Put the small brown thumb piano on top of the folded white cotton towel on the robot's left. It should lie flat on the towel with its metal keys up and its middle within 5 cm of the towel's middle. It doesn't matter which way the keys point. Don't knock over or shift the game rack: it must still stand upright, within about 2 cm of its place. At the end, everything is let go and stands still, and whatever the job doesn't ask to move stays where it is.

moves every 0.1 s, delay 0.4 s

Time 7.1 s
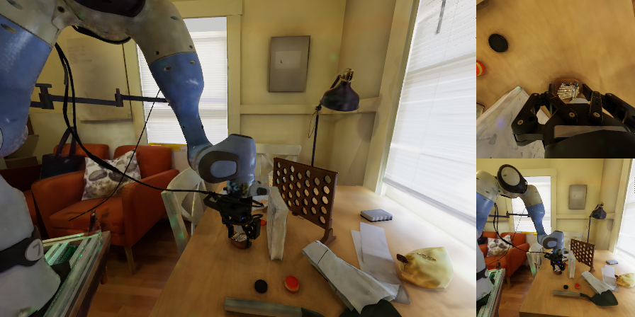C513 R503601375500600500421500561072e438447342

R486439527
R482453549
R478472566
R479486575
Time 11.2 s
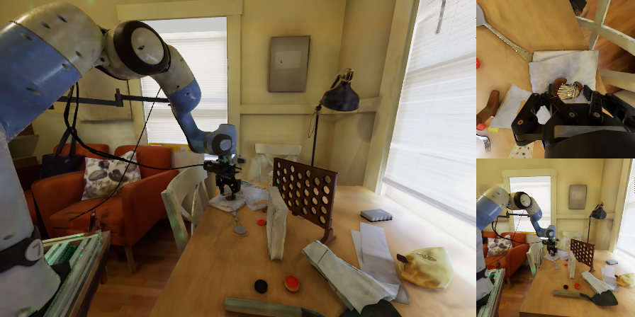C513 R488597448500600500421500561072e432463370

hold
hold
hold
hold
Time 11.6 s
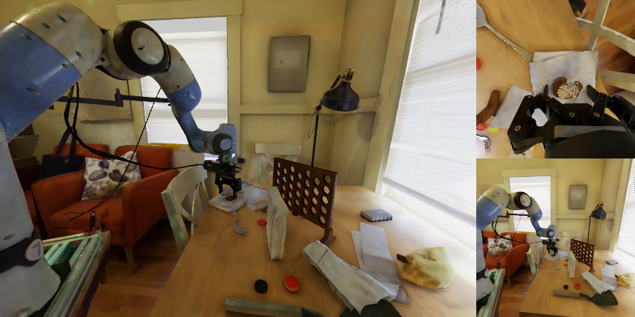C513 R488596448500600499421500561088e432463370

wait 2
R500490500
R500480500
R500463499
R498449498
R497444497
R496446497
R494458496
R493470495
R493484495
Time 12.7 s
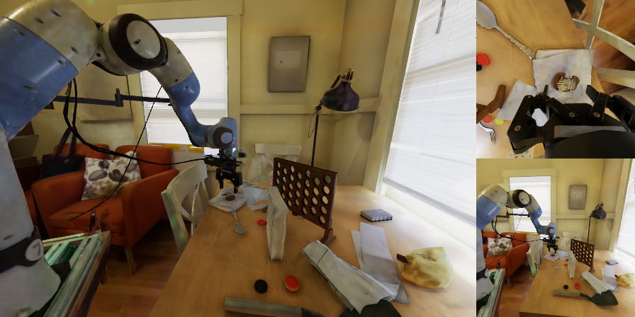C513 R489588449500600499421501561088e431459368

R493494495
R493499495
R493500496
R493499496
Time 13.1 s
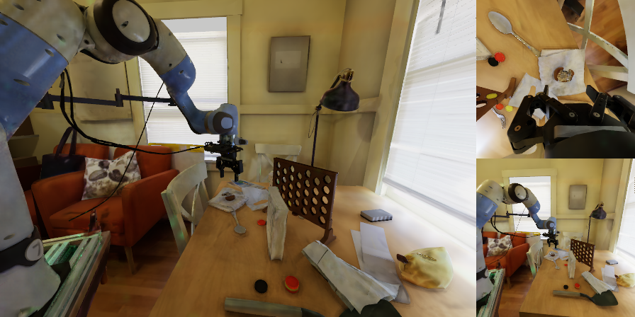C513 R490575449501600499421501561088e428453364

R494498497
R496497498
R498497500
hold
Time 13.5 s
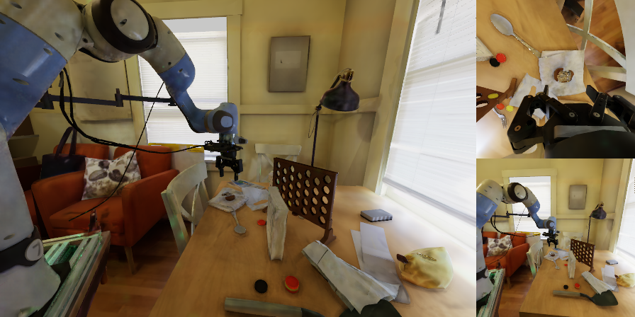C513 R489574449501600498421501561088e428453364

hold
R501502502
R501502502
R502502501
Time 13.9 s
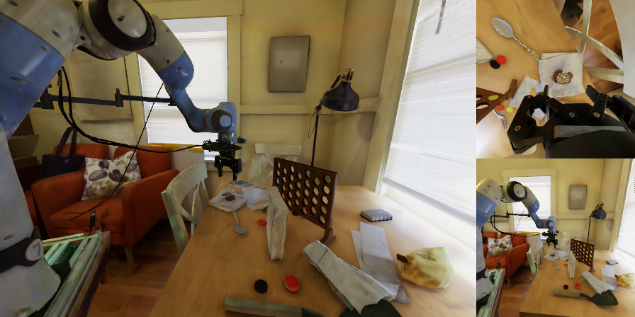C513 R488574448500600498421501561088e427452363

R502502501
R501501501
hold
hold
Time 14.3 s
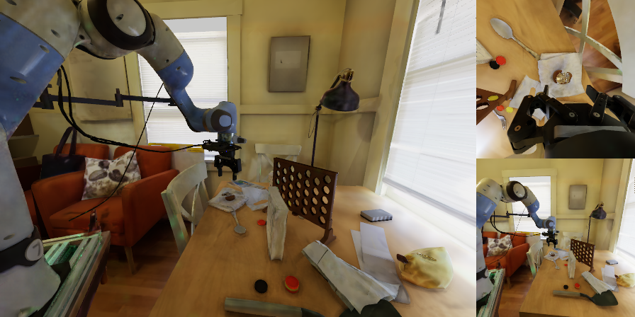C513 R488573448500600499421501561088e427451363

hold
hold
hold
hold
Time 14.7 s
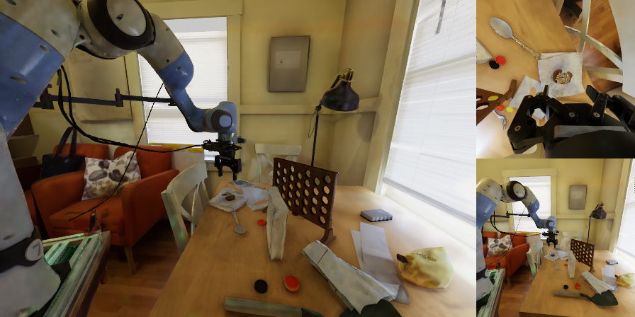C513 R488573448500600499421500561088e427451363

hold
hold
hold
hold
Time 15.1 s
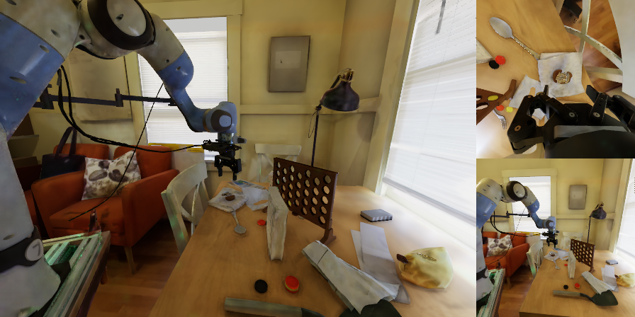C513 R488573448500600499421500561088e427451363

hold
hold
hold
hold
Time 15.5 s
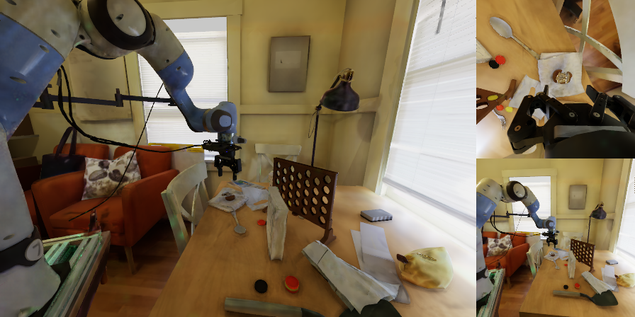C513 R488573448500600499421500561088e427451363

hold
hold
hold
hold
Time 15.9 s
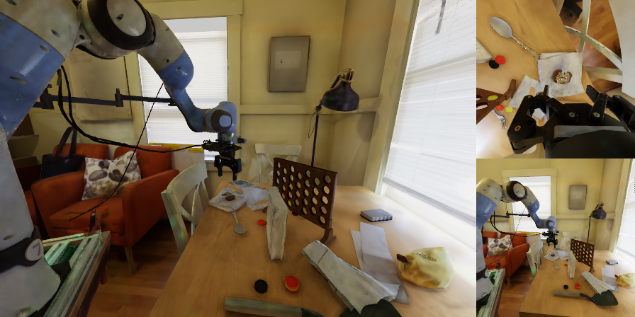C513 R488573448500600499421500561088e427451363

done
